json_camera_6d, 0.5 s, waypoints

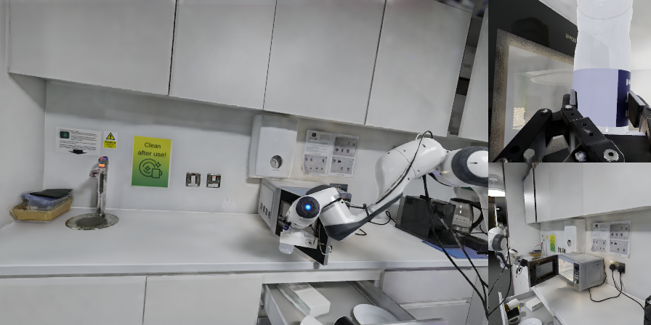R 209 268 1036, 4 39 92, -98 -15 11, 52. Camera 488, 12 -99 -10
{"arm": {"position": [0.209, 0.268, 1.036], "rotation": [-0.176, 0.911, -0.372, -0.983, -0.146, 0.108], "gripper": 0.052}}

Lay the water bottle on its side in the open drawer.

{"arm": {"position": [0.218, 0.251, 1.028], "rotation": [-0.161, 0.914, -0.373, -0.985, -0.126, 0.116], "gripper": 0.012}}
